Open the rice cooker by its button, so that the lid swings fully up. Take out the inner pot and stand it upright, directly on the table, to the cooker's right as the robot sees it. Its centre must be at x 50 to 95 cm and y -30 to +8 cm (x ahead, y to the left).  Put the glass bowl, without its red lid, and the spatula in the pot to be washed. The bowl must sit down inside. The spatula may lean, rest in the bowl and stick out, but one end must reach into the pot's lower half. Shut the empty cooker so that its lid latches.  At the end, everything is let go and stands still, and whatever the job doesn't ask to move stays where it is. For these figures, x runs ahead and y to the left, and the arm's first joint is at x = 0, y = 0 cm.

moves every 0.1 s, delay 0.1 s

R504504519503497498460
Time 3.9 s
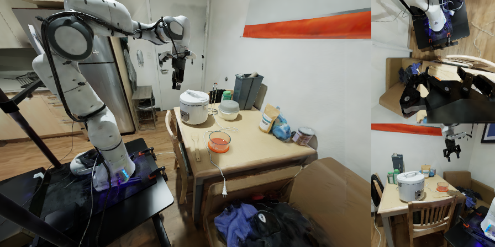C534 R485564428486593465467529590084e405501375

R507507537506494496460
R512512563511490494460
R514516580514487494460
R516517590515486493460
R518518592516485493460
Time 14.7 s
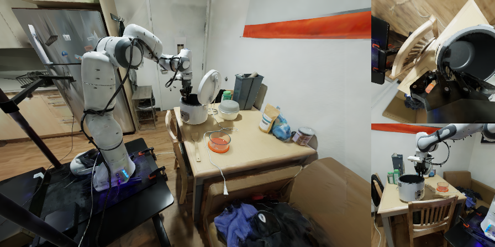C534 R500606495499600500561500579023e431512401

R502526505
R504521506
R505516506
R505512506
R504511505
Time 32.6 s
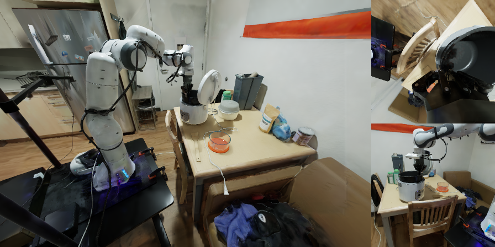C534 R501598497496600495562507578009e434515404

R498440501491500507492
R500448503489500508492
R501455505488499509492
R505466509491499506492
R508474513494499503492
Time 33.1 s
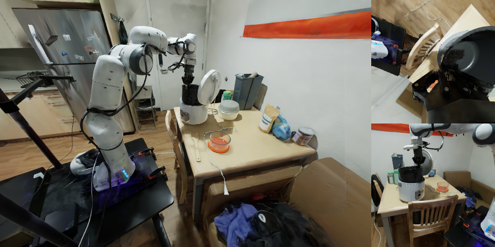C534 R502583498488598487561518577009e439520410

R510482516499500500492
R512486518501500497492
R511488517503500496492
R511487516503500494492
R509484511503500495492
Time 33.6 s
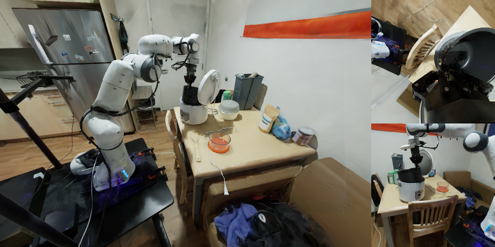C534 R505584502486598485560521577009e445529418

R508483511503499495492
R507484510503499495492
R506486510502499495492
R506486509502499495492
R505487509502499495492
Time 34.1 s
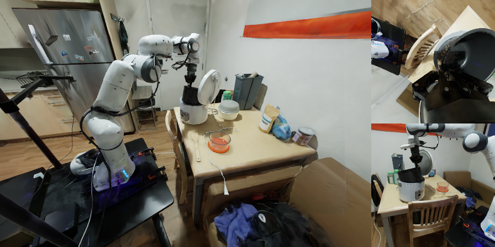C534 R506583503487598486561519577009e445530418

R505488508502500496492
R504491506501500497492
R503495504
R501499501
R500502499
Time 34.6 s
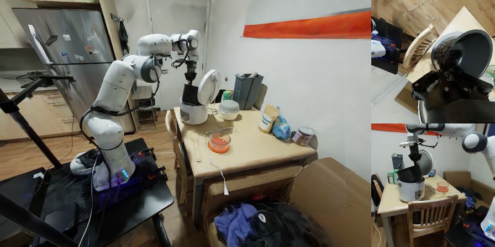C534 R507579506491599488561515578008e444531419

R500504498
R499504498
R499502499
hold
hold
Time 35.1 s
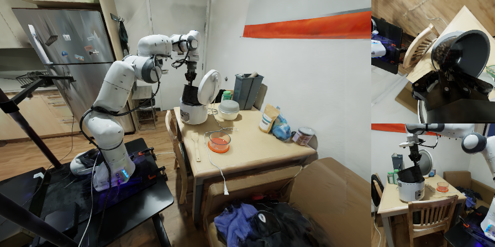C534 R507580505491599487561516578008e445531420

hold
R499500499500500500520
R499500499500500500520
R499500499500500500520
R499499498500500501512
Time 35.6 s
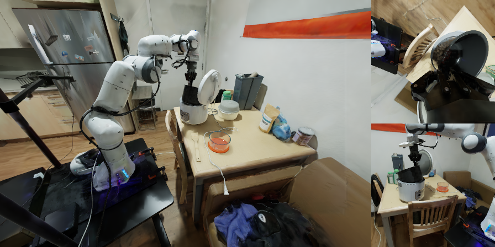C534 R508580506491599488561515578021e445531420

R498499497
R498499497
R498500497
R498500497
R498500497
R498500497
R498500497
R498500497
R497500498
R497499498
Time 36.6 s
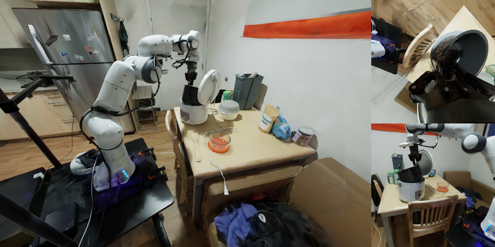C534 R508580506491599488561515578029e445531420

R497499499
R497499499
R498499500
hold
hold
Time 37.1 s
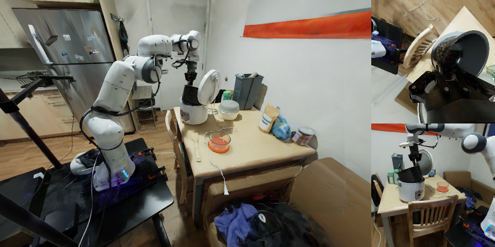C534 R507580505490599487561516578029e445531420

hold
R499507497499500500500
R497516496498500501500
R496521495497500502500
R497523496
R499516498
R501509500
R501503501501500499472
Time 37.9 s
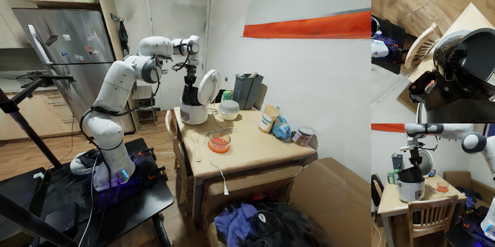C534 R506587503487598483560521577029e445531419

R502499502501500498472
R502499503502500498474
R502500503501500499483
R500500500500500499492
R500498500500500499492
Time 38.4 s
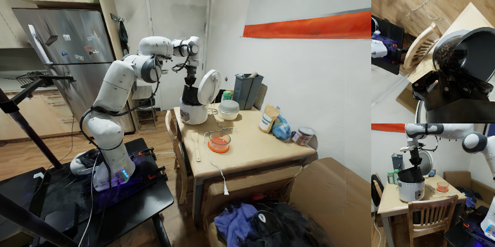C534 R506588504488598484560520577009e445530419

R500498500500500499492
R500498500
R500498500
R500498500
R500498500
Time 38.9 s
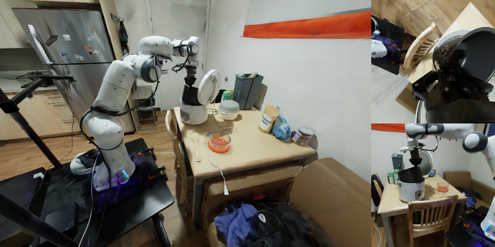C534 R506588504488598484560520577009e444530419

R501498500
hold
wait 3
R498495496506501495492
R495489493512501491492
R491483488518501486492
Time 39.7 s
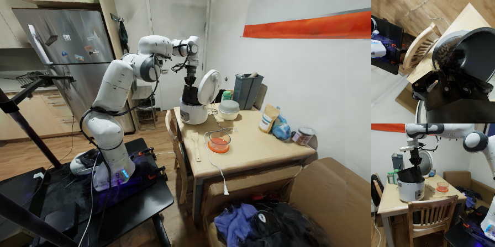C534 R506587504489598486560517578009e443527416

R489482486519501487492
R482482479523501484492
R462494467521503486492
R443502456518504487492
R418519441509506494492
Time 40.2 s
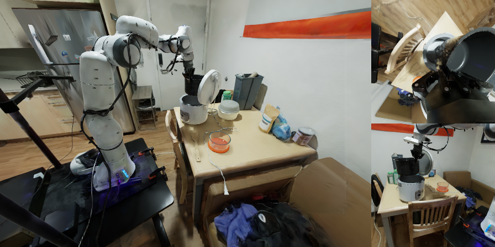C534 R506570506513598516561480577009e427510398

R400542430500509501492
R399560420495510505492
R409557420496511505492
R429534422500512501492
R443509424504512499492
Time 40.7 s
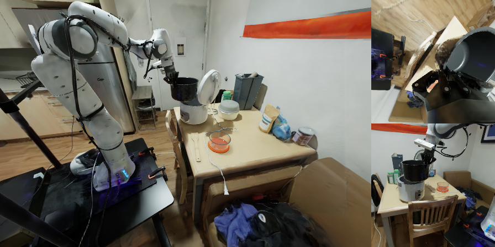C534 R475578483515598515567479571009e400502373

R458497422505512497492
R468494419506512497492
R484497415505513497492
R497499413505513498492
R517501417504513498492
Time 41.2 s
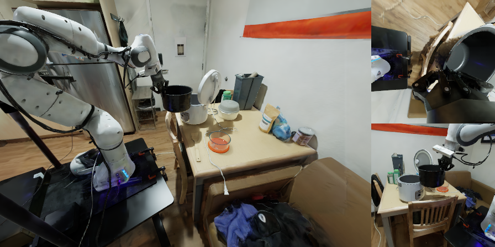C534 R461584453518598513576478561009e378508350

R532501422504512498492
R551500432503510498492
R564499441502510498492
R577499455502509497492
R588499467501509497492
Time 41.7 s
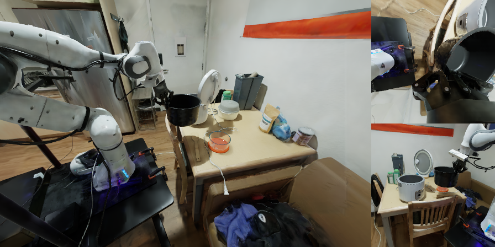C534 R473589424519597512585478547009e367516343

R596500481500509497492
R603501489499509498492
R609501499499508499492
R614501505499508499492
R617503509498507499492
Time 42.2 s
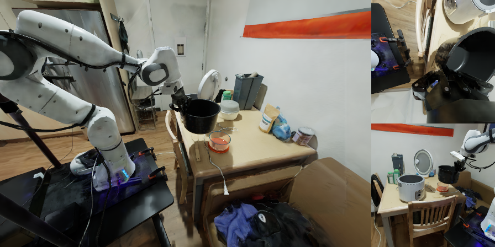C534 R500594414522597512590475535009e380507355

R618505511498507499492
R618508513498506499492
R618510514499505499492
R618513515499504499492
R617516516500503499492
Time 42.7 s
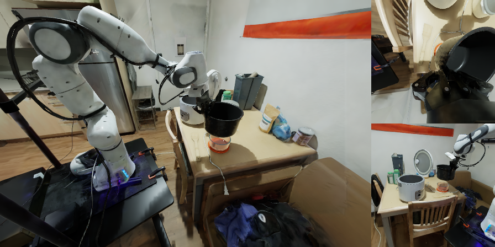C534 R533599415523597508593476527009e410502370

R616521515
R615525515
R610528515
R605529514
R590526514
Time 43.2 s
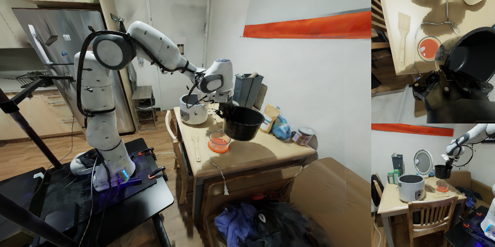C534 R566607417524597507594475524009e439510383

R577521513
R554512513
R536505512
R523499512
R515497511
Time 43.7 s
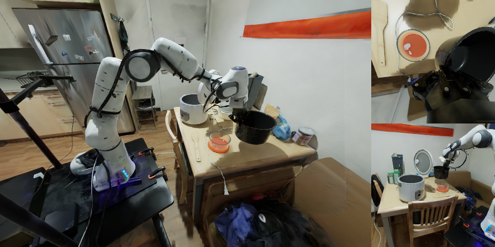C534 R584615417525597506594475524009e455521388

R512497510
R511498509
R511499508
R510498506
R508497504
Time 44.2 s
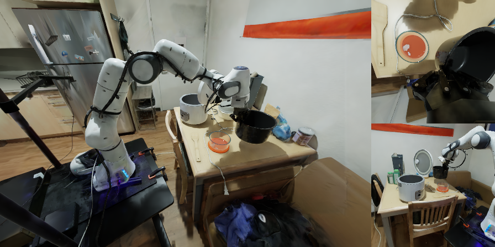C534 R586615419523597507594476525009e457523389

R505496502
R501496500
R499497499
R498499499
R497500499
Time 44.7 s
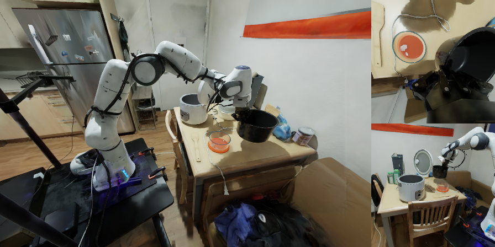C534 R589614420524597507593475525009e459525389

R497500500
R497500500
R497500500
R497500499
R497500499
R497500499
R497500499
R497516499499501501492
R496532499
R497545499
R502553501
R505551502
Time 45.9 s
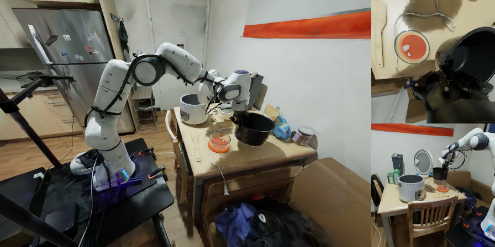C534 R586621419521597507594478525009e460526389

R507545503
R508532503
R509521502
R509512502
R508507502
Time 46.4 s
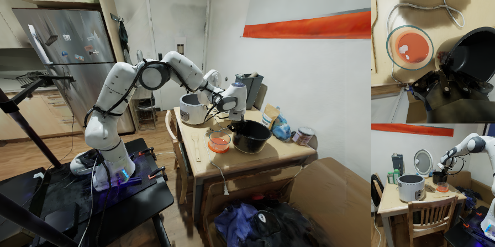C534 R585636419521598506594478525009e463530391

R508505502
R507506502
R507506502
R507505502
R507505502500500498528
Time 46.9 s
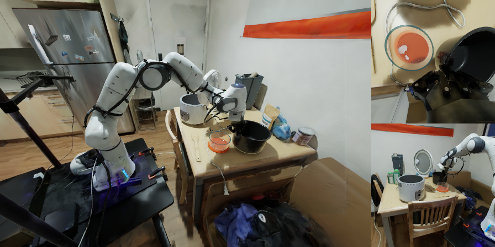C534 R586636419521598506594478525009e463530391

R507504502500500498528
R506504502500500498526
R504505501500500500518
R501506500500500501510
R501506500
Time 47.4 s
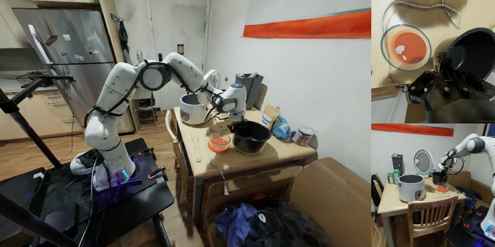C534 R587636420524597507594476525035e464531391

R501504500
R501502500
hold
hold
hold
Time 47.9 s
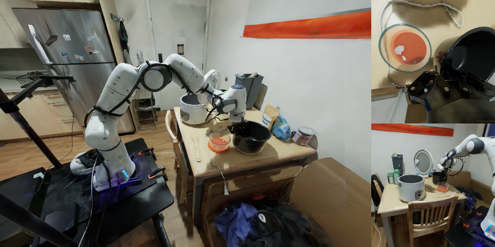C534 R588638420523597506594476524036e465532391

hold
hold
R498500500
R498500500
hold
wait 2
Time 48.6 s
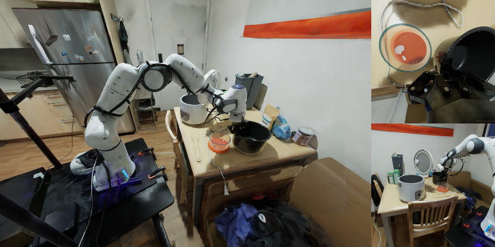C534 R588638420523597507594476525036e465532391

hold
R495481499499500500500
R491463497498499499500
R470459493491493498500
R449461488484487497500
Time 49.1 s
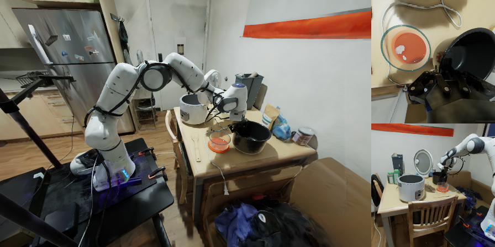C534 R588634420523597506594476526036e463530391

R426488483477481496500
R410514481473478495500
R406530481474478494500
R406537482477479494500
R418530485483483495500
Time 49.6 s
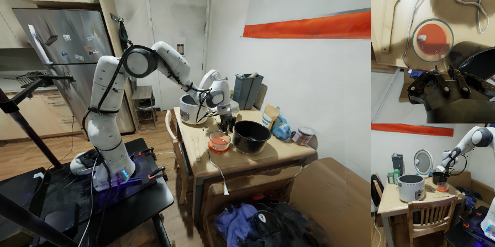C534 R567634415528594483583485554036e450519393

R431520488489486495500
R453507492495492496500
R471498496500495497500
R483493498502498497500
R490492500503499497500
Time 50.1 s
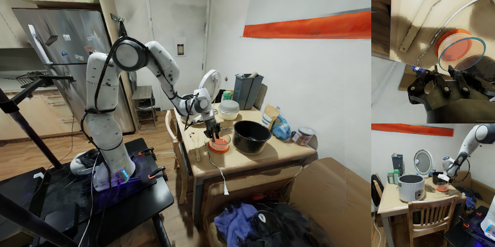C534 R549642412533590473574493566036e442514394

R492493501503499497500
R492494502503499497500
R492496502
R494497501
R496498500
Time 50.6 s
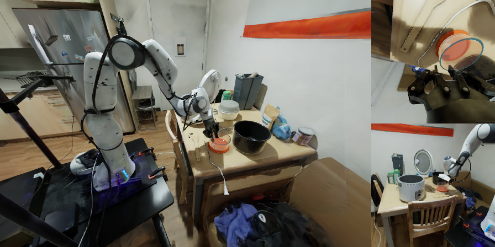C534 R548641412535590475574490567036e440512392

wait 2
R503500500
R503501500
R503501501
R503501501
R503501501
R503501501
R503501501
R503501501
R505515500500500501500
R506530499500500502500
R506540499
